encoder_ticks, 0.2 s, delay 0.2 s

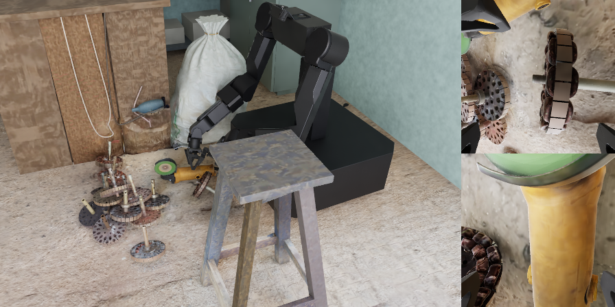R joints -16 10 17 -46 -41 -3 44, 535 -189 87, 28 29 -91, -15 -93 -34, 100. L joints 25 -7 -62 67 -42 -38 -25, 506 -33 159, 45 -28 -85, -72 45 -53, 95. Torso joints 300. Base. Camera 1051 1411 1298, -34 -75 -56, -91 41 0
1861,2163,2244,1524,1580,2019,2543,100,2329,1963,1340,2811,1568,1610,1766,95,300,0,0,2048

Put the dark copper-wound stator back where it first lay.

1899,2182,2240,1352,1593,1934,2638,100,2325,1959,1340,2809,1571,1609,1766,95,300,0,0,2048
